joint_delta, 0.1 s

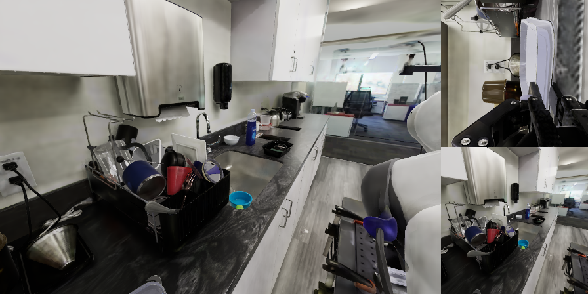R joints 62 81 35 -73 -114 61 54, 318 573 27, 96 -29 4, 4 -2 -100, 16. Camera 247 570 441, 54 -77 -34, -82 -58 0

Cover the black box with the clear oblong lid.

R493467511416528447545484
